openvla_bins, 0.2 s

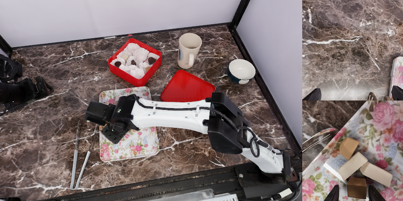R -129 112 721, -24 29 92, 62 -69 38, 40. L -388 -17 665, 13 2 99, 91 -40 -11, 95. Camera 716, 0 -48 -88

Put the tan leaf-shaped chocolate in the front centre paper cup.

128 128 128 128 128 128 109 128 128 128 128 128 128 255
